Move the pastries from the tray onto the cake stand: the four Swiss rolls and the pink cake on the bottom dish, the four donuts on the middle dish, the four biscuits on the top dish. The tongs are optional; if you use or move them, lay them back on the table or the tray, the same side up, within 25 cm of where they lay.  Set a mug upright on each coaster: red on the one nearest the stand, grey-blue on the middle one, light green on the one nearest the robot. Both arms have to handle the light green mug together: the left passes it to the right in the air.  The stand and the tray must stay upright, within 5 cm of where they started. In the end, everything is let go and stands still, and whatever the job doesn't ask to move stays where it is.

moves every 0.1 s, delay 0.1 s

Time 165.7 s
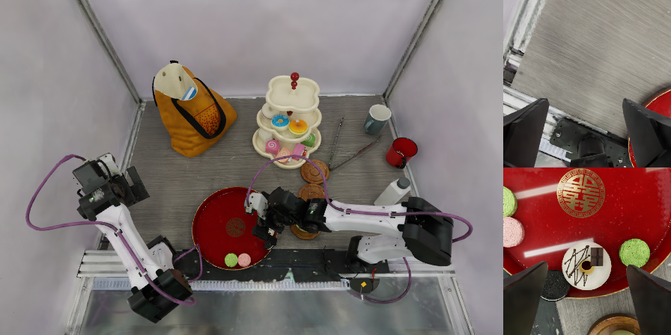C560 R498723325431570517523499597086 L397694338476580554589496546082

L484450526521504517500
L484450525521504517500
L484454525520503516500
L484462523518503514500
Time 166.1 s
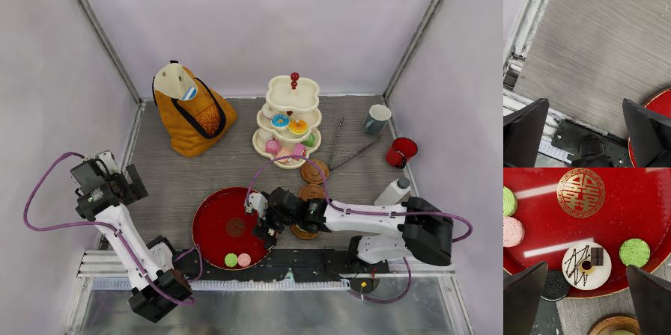C560 R498723325431570517523499597086 L397689340474576559590497543082

L485472520514502512500
L487480517510501509500
L488485514508500507500
L490489512506499505500
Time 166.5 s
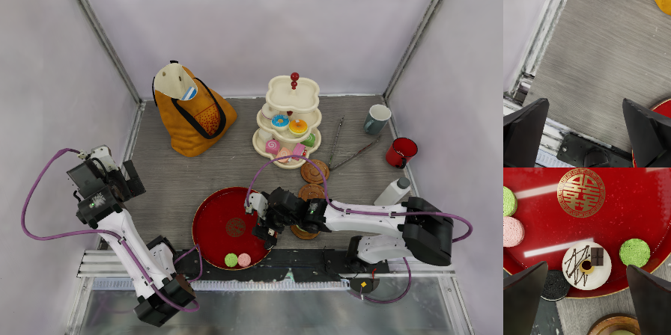C560 R498723325431570517523499597086 L395683342470568567591500541082

L492493509504499503500
L494496506503499502500
L496498503
hold
